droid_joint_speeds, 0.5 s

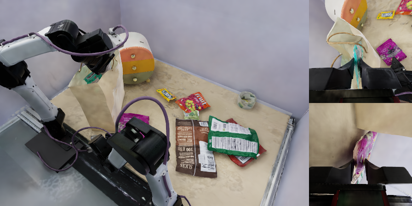R joints 86 105 35 26 48 -55, 165 25 43, 76 44 -48, 41 24 88, 34. L joints -51 78 95 -83 -44 -26, 236 187 316, 72 21 -66, -9 -91 -39, 15. Camera -184 -364 819, 56 39 -73, 58 -82 0

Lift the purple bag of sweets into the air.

[-0.15, -0.99, -0.05, -0.67, -0.13, -0.27, 0.74, -0.01, -0.12, -0.27, 0.06, -0.07, -0.31, 1.00]
